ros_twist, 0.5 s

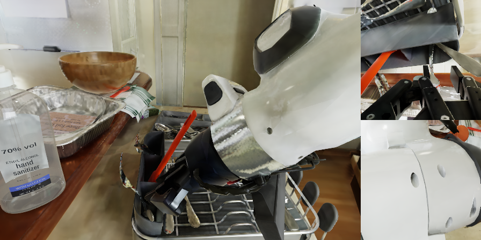R 546 347 199, 67 -7 -74, -2 99 -12, 35. Camera 405 600 472, 35 -82 -45, -92 -40 3

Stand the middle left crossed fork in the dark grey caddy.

twist: {linear: {x: -0.077, y: -0.190, z: -0.055}, angular: {x: 0.42, y: 0.68, z: -0.46}}
gripper: {position: 0.022}
